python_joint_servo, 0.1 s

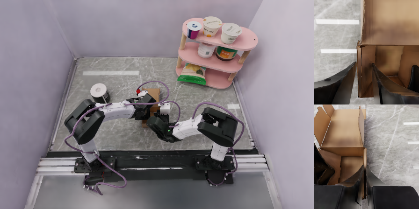R joints 65 102 40 19 58 38, 268 -36 63, 93 0 -36, 0 -100 -1, 6. L joints -48 100 56 -23 -20 -44, 269 64 41, 51 -5 -86, 1 -100 7, 35. Camera -187 17 949, 51 -3 -86, -2 -100 3
right.servo_j([1.128, 1.774, 0.690, 0.334, 1.005, 0.665])
right.gripper.move(0.006)
left.servo_j([-0.835, 1.743, 0.983, -0.393, -0.352, -0.774])
left.gripper.move(0.035)

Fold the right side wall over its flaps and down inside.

right.gripper.move(0.000)
left.servo_j([-0.842, 1.776, 1.004, -0.415, -0.393, -0.763])
left.gripper.move(0.013)
